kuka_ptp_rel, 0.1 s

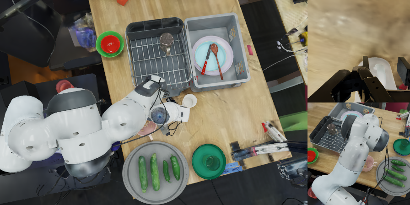R joints -17 41 23 -126 34 189 -61, 606 28 51, 36 16 -92, -40 92 1, 43. Camera 442 -86 1114, 3 15 -99, 98 -18 0

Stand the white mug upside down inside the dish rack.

PTP_REL {A1 0.09, A2 -0.05, A3 -0.07, A4 0.05, A5 0.03, A6 -0.09, A7 0.04}
GRIP(43.7)
